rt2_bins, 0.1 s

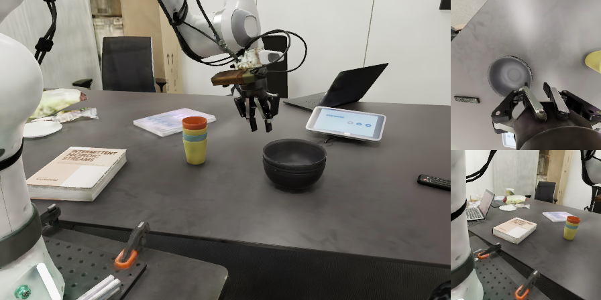R 632 -212 145, 0 -22 -98, 33 92 -20, 47. Camera -239 -417 459, 86 31 -40, 34 -94 0

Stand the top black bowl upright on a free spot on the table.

0 128 128 128 128 128 128 120
